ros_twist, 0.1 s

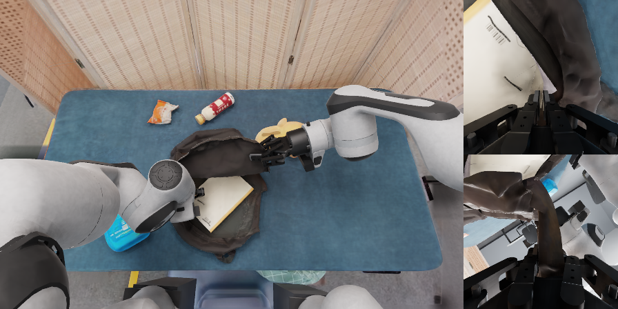R 436 -38 210, -27 94 -20, -83 -12 55, 10. L 339 171 47, 8 4 -100, -23 97 2, 5. Camera 150 6 878, 40 3 -92, 5 -100 -1

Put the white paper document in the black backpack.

right_twist: {linear: {x: 0.000, y: 0.000, z: 0.000}, angular: {x: 0.00, y: 0.00, z: 0.00}}
right_gripper: {position: 0.000}
left_twist: {linear: {x: -0.002, y: 0.015, z: -0.010}, angular: {x: 0.04, y: -0.05, z: 0.05}}
left_gripper: {position: 0.000}
